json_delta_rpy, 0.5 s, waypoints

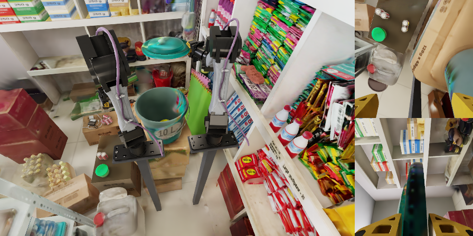R 527 -147 186, 87 49 -2, -5 4 -100, 21. L 266 266 64, 9 9 -99, 42 -91 -5, 66. Camera -373 54 638, 64 -10 -76, -15 -99 0

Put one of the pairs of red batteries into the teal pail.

{"right": {"rotation": {"roll": 0.1, "pitch": 0.0, "yaw": 0.0}, "grip": 0.00}, "left": {"position": {"x": 27.9, "y": 62.2, "z": -163.1}, "rotation": {"roll": -1.4, "pitch": -4.2, "yaw": -9.2}, "grip": 0.70}}
